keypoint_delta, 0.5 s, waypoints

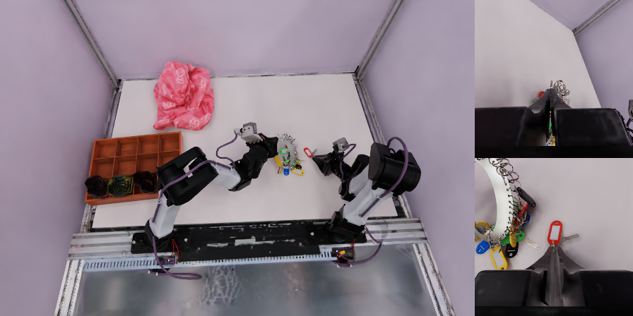R 312 924 487, -56 23 79, 82 11 56, 9. L 136 840 523, 38 12 92, 69 -70 -20, 2. Camera 947, 0 89 47, 100 0 0

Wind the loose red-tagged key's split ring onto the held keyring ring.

R500501500507501505493499495 L500500500497503501503497499
